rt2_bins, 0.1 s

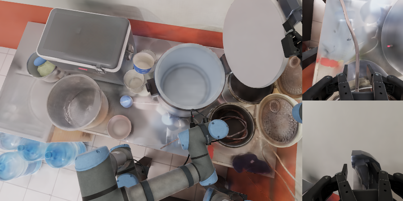R 699 -126 735, 85 53 3, 53 -84 -8, 52. L 370 -30 199, 0 0 -100, 96 30 0, 41. Camera 278 159 1224, 19 13 -97, 25 -96 -8

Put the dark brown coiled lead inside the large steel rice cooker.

0 128 128 128 128 128 128 104 128 128 129 128 128 127 253
